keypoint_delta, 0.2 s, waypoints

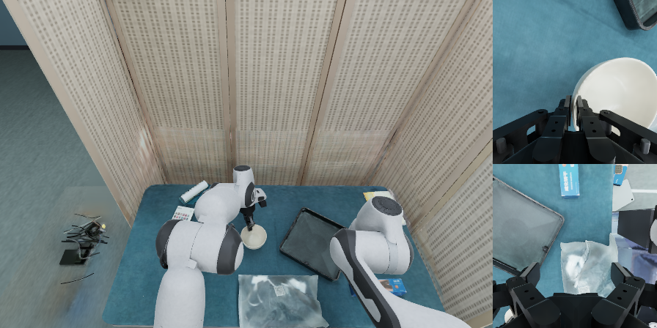R 341 847 368, -2 100 1, -5 1 -100, 85. L 25 1083 633, 10 96 -27, 33 -29 -90, 6. Camera 1161, 1 72 69, 100 -1 0

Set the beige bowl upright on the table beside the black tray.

L516506487496503509499499498
